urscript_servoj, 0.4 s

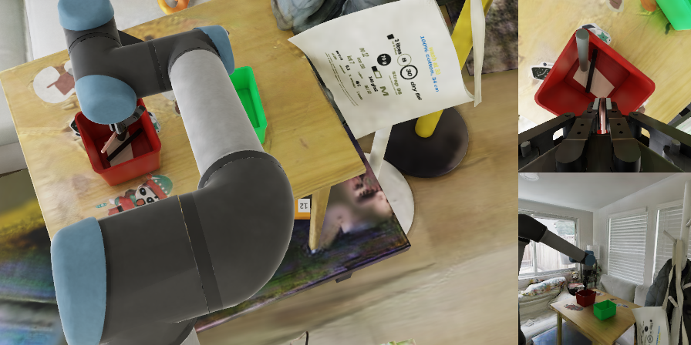R joints -178 -75 104 -113 -87 45, 522 167 669, -9 4 -100, -67 -74 3, 5. Camera -111 68 1744, 40 -10 -91, -25 -97 0
servoj([-3.1005, -1.3168, 1.8172, -1.9805, -1.5238, 0.7783])
rq_move(239)

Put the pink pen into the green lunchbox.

servoj([-3.1344, -1.3156, 1.8158, -1.9827, -1.5306, 0.7568])
rq_move(255)
